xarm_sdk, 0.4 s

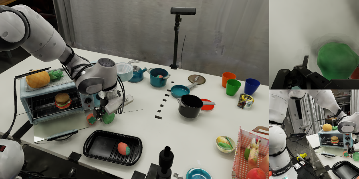R 517 -169 24, 8 9 -99, -78 62 -1, 88. Camera -211 -453 783, 78 16 -60, 20 -98 0
arm.set_servo_cartesian([516.7, -169.0, 23.9, -179.6, 6.6, -128.5])
arm.set_gripper_position(850)

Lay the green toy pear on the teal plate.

arm.set_servo_cartesian([511.6, -167.9, 23.3, -180.0, 6.4, -128.6])
arm.set_gripper_position(846)
